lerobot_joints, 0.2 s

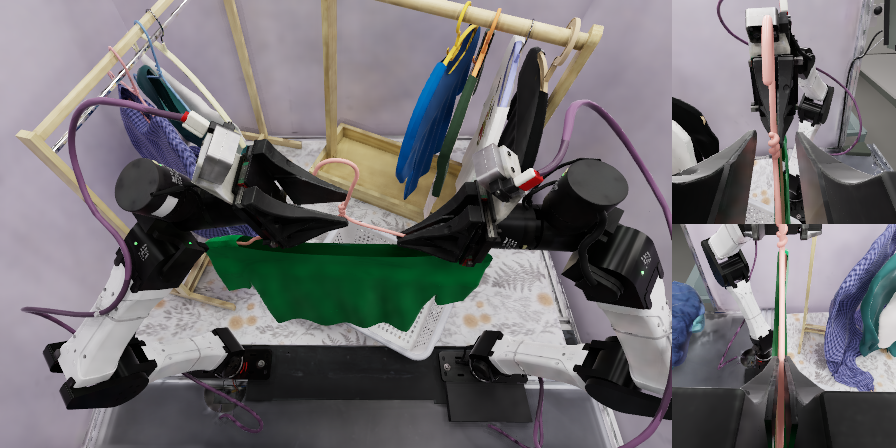R joints 52 61 104 -44 -36 2, 65 -54 535, 4 100 -1, 100 -4 -1, 4. L joints -49 62 97 -9 43 -18, 68 38 602, -6 -95 32, -100 6 -2, 33. Camera -177 31 961, 52 2 -85, 2 -100 -1
{"right_j1.pos": 51.7, "right_j2.pos": 60.7, "right_j3.pos": 104.4, "right_j4.pos": -43.5, "right_j5.pos": -35.5, "right_j6.pos": 1.7, "right_grip.pos": 5, "left_j1.pos": -48.5, "left_j2.pos": 61.8, "left_j3.pos": 96.8, "left_j4.pos": -9.1, "left_j5.pos": 42.6, "left_j6.pos": -18.0, "left_grip.pos": 36}

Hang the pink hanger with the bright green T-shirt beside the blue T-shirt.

{"right_j1.pos": 51.8, "right_j2.pos": 60.7, "right_j3.pos": 104.0, "right_j4.pos": -42.7, "right_j5.pos": -34.9, "right_j6.pos": 2.0, "right_grip.pos": 0, "left_j1.pos": -38.8, "left_j2.pos": 60.0, "left_j3.pos": 96.2, "left_j4.pos": -4.8, "left_j5.pos": 53.0, "left_j6.pos": -26.5, "left_grip.pos": 37}
